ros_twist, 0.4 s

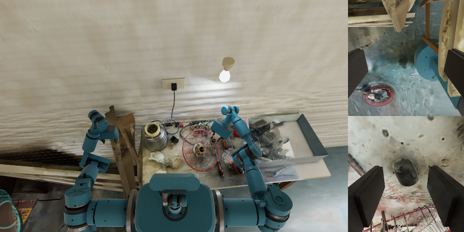R 573 -287 31, -21 32 -93, -65 -75 -11, 42. L 464 418 213, 1 -2 -100, -1 -100 2, 72. Camera -155 -5 1405, 56 1 -83, 0 -100 -1

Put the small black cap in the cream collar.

right_twist: {linear: {x: -0.002, y: 0.006, z: -0.021}, angular: {x: 0.00, y: 0.00, z: 0.00}}
right_gripper: {position: 0.017}
left_twist: {linear: {x: 0.000, y: 0.000, z: 0.000}, angular: {x: 0.00, y: 0.00, z: 0.00}}
left_gripper: {position: 0.072}
